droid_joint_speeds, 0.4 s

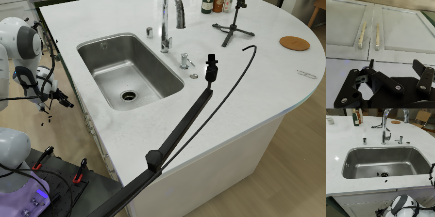R joints 14 41 15 -116 -85 144 132, 547 245 612, 44 -27 -86, 54 84 0, 88. Camera -184 -617 1522, 67 24 -70, 34 -94 0

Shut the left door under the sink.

[0.00, 0.00, 0.00, 0.00, 0.00, 0.00, 0.00, 0.00]
